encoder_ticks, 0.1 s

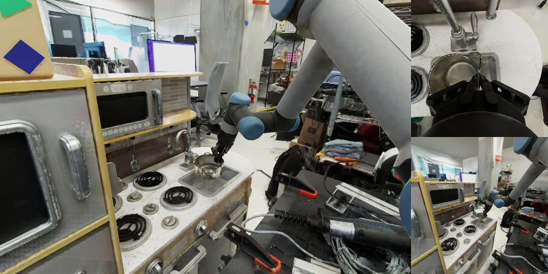R joints -214 -37 95 -163 -80 -31, 684 -252 69, 31 -1 -95, -4 -100 0, 7. Camera 198 403 473, 61 -71 -35, -75 -66 3
-388,1622,3132,193,1134,1700,7

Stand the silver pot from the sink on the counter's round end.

-389,1617,3134,194,1134,1700,0
